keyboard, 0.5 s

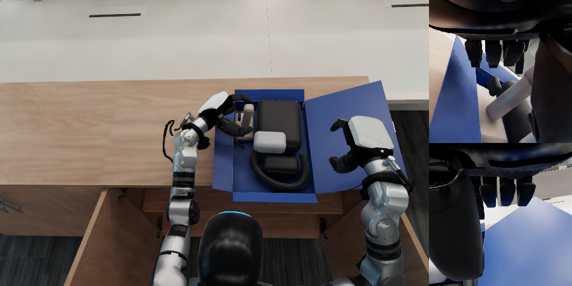R 266 704 362, -23 90 36, -10 35 -93, 67, tips -2 -88 193, 1 -165 207, 12 -114 113, 30 -118 109, 54 -128 112. L 55 773 507, 87 49 4, 6 -18 98, 76, tips -11 76 198, -14 157 205, -9 106 114, 9 110 112, 30 124 107. Camera 1751, -5 88 47, 100 6 0

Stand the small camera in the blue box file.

R> z8 L> a65 r45 s6 i3 l1 z9
